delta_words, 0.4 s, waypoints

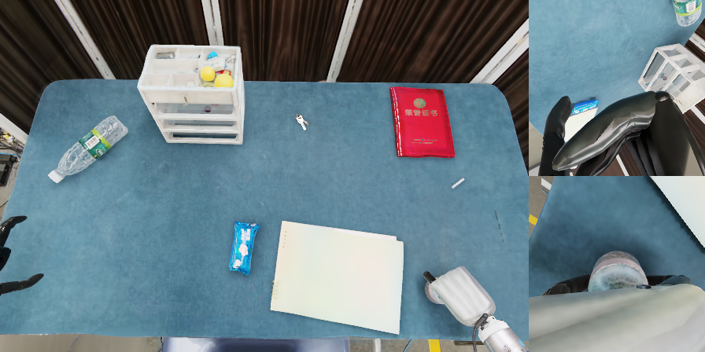R 417 840 34, 6 100 7, -55 -2 84, 60, tips -4 86 125, -14 135 142, -18 79 85, -37 77 79, -49 76 65. L -437 647 98, 53 69 50, -18 -49 86, 102, tips 18 68 139, 24 157 142, 28 79 84, 40 79 69, 58 77 63. Camera 862, 0 93 36, 100 0 0

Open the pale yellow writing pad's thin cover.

R left 1 near 1 tipaway 0 open 22t499497503i501507500
